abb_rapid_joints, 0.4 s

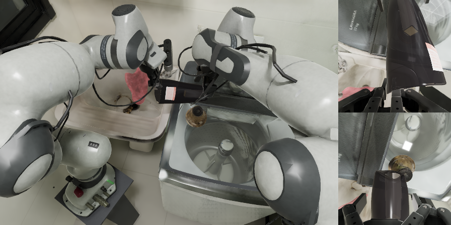R joints 7 18 32 -103 6 118 83, 471 109 577, -16 18 -97, -75 -67 0, 88. L joints 23 -34 -24 -154 -30 128 75, 402 261 584, 16 -18 -97, -84 -55 -4, 12. Camera -61 -96 1282, 45 29 -84, 55 -84 0
T_ROB_R: MoveAbsJ [7.4,17.7,31.5,-102.8,5.9,117.5,82.6], vmax, fine, tool0;
T_ROB_R: g_MoveTo 87.7;
T_ROB_L: MoveAbsJ [22.9,-34.0,-24.0,-154.0,-30.3,128.4,75.4], vmax, fine, tool0;
T_ROB_L: g_MoveTo 11.7;

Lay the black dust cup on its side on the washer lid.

T_ROB_R: MoveAbsJ [7.8,18.3,31.5,-103.9,5.5,119.3,82.8], vmax, fine, tool0;
T_ROB_R: g_MoveTo 87.8;
T_ROB_L: g_MoveTo 0.0;
